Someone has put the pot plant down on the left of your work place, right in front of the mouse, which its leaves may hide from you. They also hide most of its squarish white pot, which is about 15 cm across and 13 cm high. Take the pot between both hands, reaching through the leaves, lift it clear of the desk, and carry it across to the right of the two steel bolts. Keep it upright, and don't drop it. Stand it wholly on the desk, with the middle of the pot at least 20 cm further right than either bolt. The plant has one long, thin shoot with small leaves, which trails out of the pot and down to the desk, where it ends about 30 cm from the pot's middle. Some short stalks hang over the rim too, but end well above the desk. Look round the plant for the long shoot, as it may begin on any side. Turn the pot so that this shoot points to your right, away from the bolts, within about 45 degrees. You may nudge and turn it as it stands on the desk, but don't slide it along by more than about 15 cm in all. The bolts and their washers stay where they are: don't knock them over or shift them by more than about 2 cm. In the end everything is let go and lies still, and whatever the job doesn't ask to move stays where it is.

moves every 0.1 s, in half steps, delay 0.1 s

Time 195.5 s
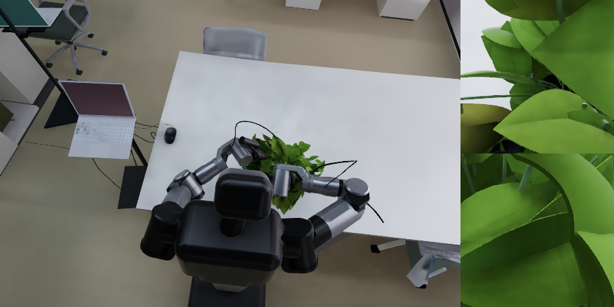C562 R579812366543587525536509407007e611736331 L567811400574566514526492404008e461768353

R517568491500506498494 L515570494
R509554492e493510505 L503556493
R507542493e492500511 L503546493
R508526499 L502528498e503492506
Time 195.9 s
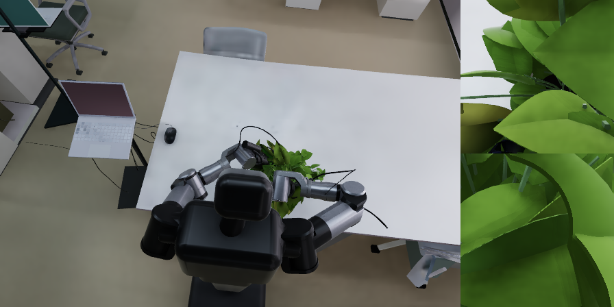C562 R580823366543587525533510406007e611739330 L569822399574566513524492403008e464767353

R508518497 L499520496e498486511
R506510499 L500510498
R506504499 L502506498
R506502499
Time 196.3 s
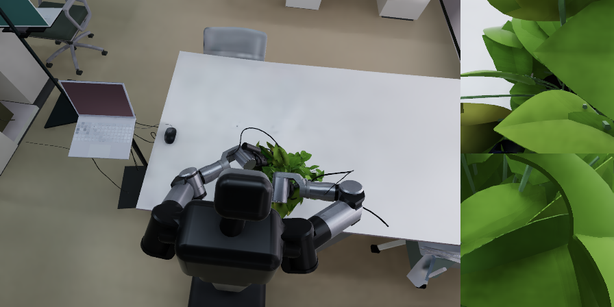C562 R580825366543587524534510406007e611739331 L569824399574566513524491403008e464766354

R508502499
R506502497
R506502497
R506502497
R506502497
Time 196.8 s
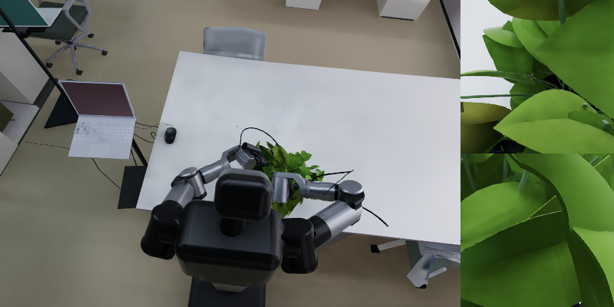C562 R580825366544586524533510406007e610740331 L569824399574566513524491403008e464766354

R504500497
R504500499
hold
L498500498500502502540
L498498498500502502540
L496484503500500500538
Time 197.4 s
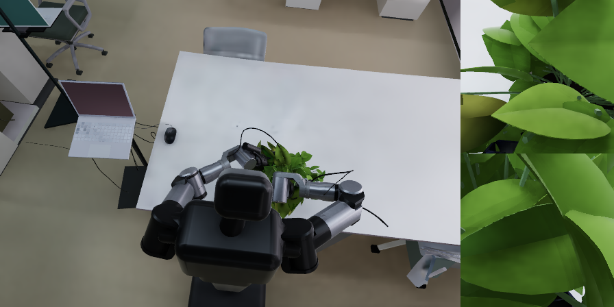C562 R581825365545586524533509406007e610739331 L569824398574567511523491403043e463765355

L494472503500498500518
R495500497500504500494e492484515 L471454507502494502505e450480526
R493500497500508500494e489482520 L450440506502492502500e426478530
R491498497500514500494 L416444505505486503500
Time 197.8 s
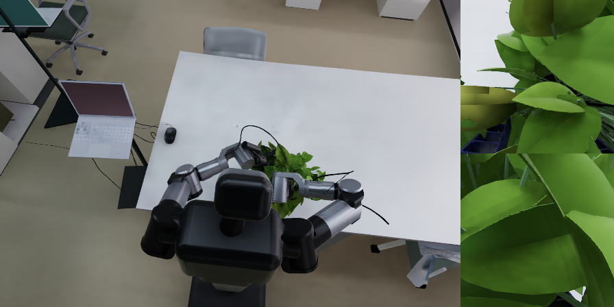C562 R581825365546586522530509405007e609739333 L563816399572567515528491404054e455763357

R489498496500518500494 L397452500503476504500
R485498496500522500494 L381470501503476504500
R484498499500526500494 L382472499504478501500
R482496499502526500494e475490530 L375484502502478502500
